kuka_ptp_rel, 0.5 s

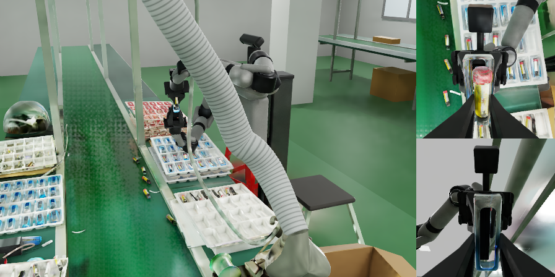R joints -11 23 -58 -97 81 -66 -71, 369 30 377, 6 35 93, 99 -17 0, 24. L joints -63 62 -38 -131 33 45 -74, 369 46 407, -11 -52 -85, -99 16 3, 14. Camera 819 1706 864, -32 -88 -34, -94 34 0

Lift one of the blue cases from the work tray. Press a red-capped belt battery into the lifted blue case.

R: GRIP(0.0)
L: PTP_REL {A1 -0.09, A2 0.00, A3 -0.30, A4 0.02, A5 0.08, A6 -0.22, A7 0.42}
L: GRIP(0.0)
